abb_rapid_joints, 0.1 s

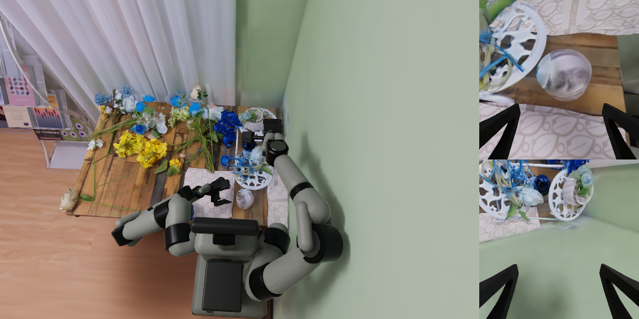R joints -157 40 -126 -106 62 20 -35, 397 -139 504, 58 -1 -82, 82 3 57, 89. L joints 8 66 -31 -140 7 21 -37, 298 24 107, 11 -77 -63, -99 -14 -1, 89. Camera -160 -37 1362, 46 1 -89, 6 -100 2
T_ROB_R: MoveAbsJ [-157.1,39.6,-126.3,-105.7,62.2,20.1,-35.4], vmax, fine, tool0;
T_ROB_R: g_MoveTo 89.3;
T_ROB_L: MoveAbsJ [8.1,65.7,-31.1,-139.9,7.2,21.2,-37.4], vmax, fine, tool0;
T_ROB_L: g_MoveTo 88.8;

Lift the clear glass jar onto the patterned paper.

T_ROB_L: MoveAbsJ [9.4,57.4,-34.4,-128.5,0.3,14.8,-39.3], vmax, fine, tool0;
